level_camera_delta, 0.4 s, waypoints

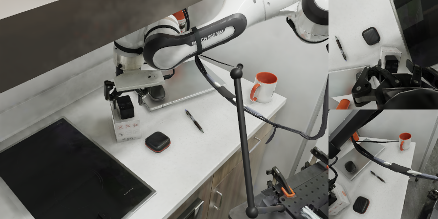R -120 661 793, -10 99 5, -94 -8 -34, 76. Camera 812, 0 65 76, 100 0 0

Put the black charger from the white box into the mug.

R498537505501502499499
